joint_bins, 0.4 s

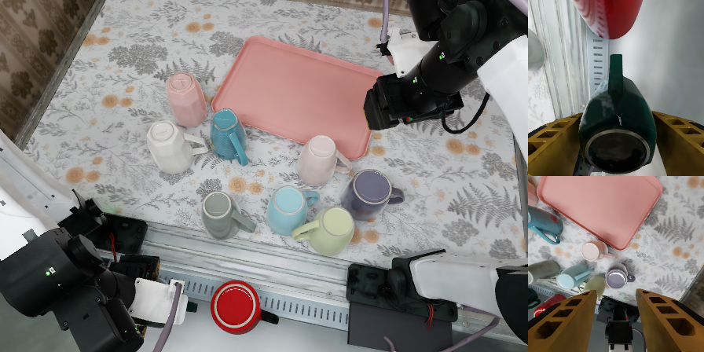R joints 23 76 86 -86 0 0, 220 -202 246, 21 9 -97, 42 -91 0, 46. L joints -132 69 44 -59 -7 -44, -108 137 81, 3 -16 -99, -100 -9 -1, 76. Camera -119 -67 701, 40 8 -91, 20 -98 0

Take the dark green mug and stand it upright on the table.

128 128 128 128 128 128 126 128 125 163 89 128 127 96
